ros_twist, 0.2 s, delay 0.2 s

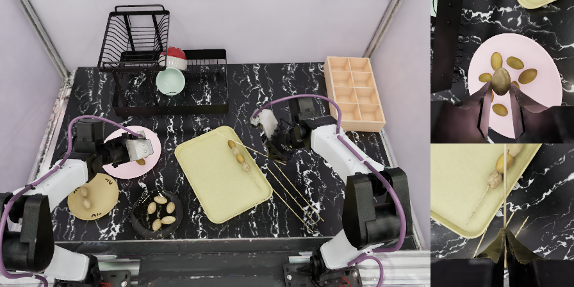R 326 -198 110, 29 52 -81, 86 -50 -2, 2. L 374 213 104, 56 -56 -61, -82 -22 -53, 22. Camera -151 -25 956, 53 -1 -85, -4 -100 -1

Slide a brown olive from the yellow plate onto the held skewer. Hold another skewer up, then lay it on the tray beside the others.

right_twist: {linear: {x: 0.086, y: 0.077, z: 0.028}, angular: {x: 0.00, y: -0.07, z: 0.21}}
right_gripper: {position: 0.000}
left_twist: {linear: {x: 0.097, y: -0.171, z: 0.011}, angular: {x: -0.04, y: -0.78, z: -0.73}}
left_gripper: {position: 0.020}
